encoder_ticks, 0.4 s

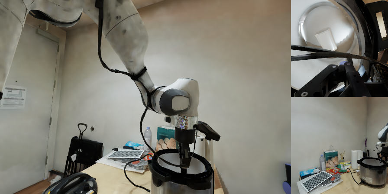R joints -16 6 -15 -132 16 143 -144, 481 -269 246, 16 4 -99, -96 -21 -16, 25. Camera -28 -304 484, 92 38 7, 38 -93 4
1871,2119,1873,549,2230,3681,406,25

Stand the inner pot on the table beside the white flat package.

1868,2157,1878,547,2248,3712,390,25
